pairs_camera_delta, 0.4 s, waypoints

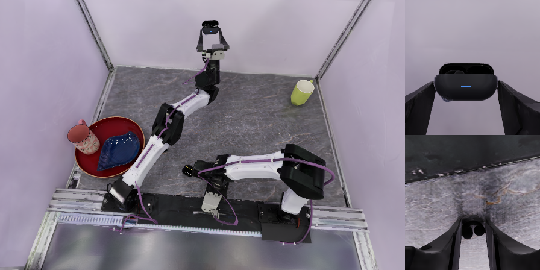R 68 197 933, -1 50 87, -96 -26 13, 25. L 32 -407 893, -5 -94 -33, 100 -6 3, 68. Camera 919, 1 -50 -87

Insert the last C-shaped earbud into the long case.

R: position x=+21 y=-26 z=-44 rotation rx=+0.1 ry=+7.4 rz=+6.9 grip=-25 | L: position x=+26 y=+21 z=+2 rotation rx=+1.3 ry=+1.7 rz=+3.0 grip=-40
